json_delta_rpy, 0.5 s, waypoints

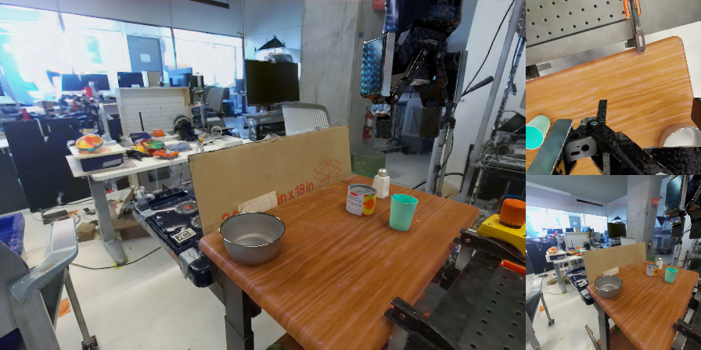R 398 99 233, -11 10 -99, 19 98 7, 78. Camera 255 423 294, 76 -56 -33, -59 -81 -1

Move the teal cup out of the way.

{"arm": {"position": {"x": 60.8, "y": -174.9, "z": -105.7}, "rotation": {"roll": -5.1, "pitch": -5.5, "yaw": 0.9}}}
